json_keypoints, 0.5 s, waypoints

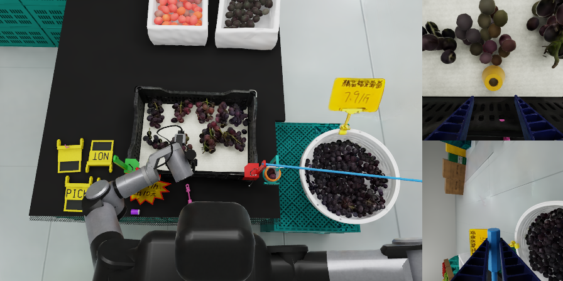R 257 -795 343, 76 -42 -49, -54 1 -84, 17. L 379 94 101, 27 0 -96, 0 -100 0, 59. Camera 79 -8 1394, 29 -1 -96, 1 -100 2
{"right": {"points": [165.8, -744.2, 402.1, 267.0, -795.2, 358.5, 247.2, -794.8, 327.5]}, "left": {"points": [347.5, 93.5, 216.7, 379.4, 54.2, 100.9, 379.3, 133.6, 101.2]}}

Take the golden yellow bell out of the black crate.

{"right": {"points": [167.0, -739.6, 401.7, 263.6, -790.4, 350.8, 252.8, -790.1, 334.0]}, "left": {"points": [350.7, 93.5, 207.3, 382.6, 53.8, 91.5, 382.6, 134.1, 91.8]}}
